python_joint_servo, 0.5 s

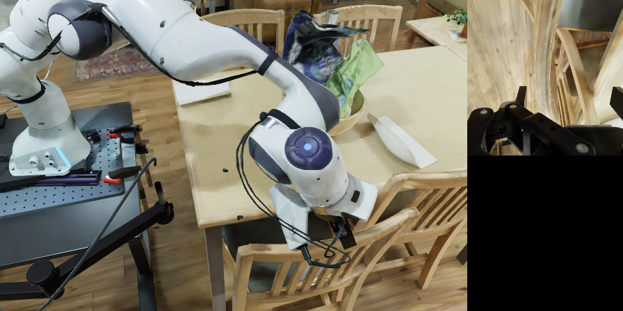R joints -37 51 -9 -73 40 130 -65, 630 -496 161, 41 14 -90, 2 99 16, 88. Camera 281 -882 835, 19 68 -71, 96 -27 0
arm.servo_j([-0.649, 0.890, -0.157, -1.276, 0.693, 2.276, -1.133])
arm.gripper.move(0.088)

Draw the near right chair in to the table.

arm.servo_j([-0.659, 0.992, -0.155, -1.170, 0.693, 2.274, -1.131])
arm.gripper.move(0.083)
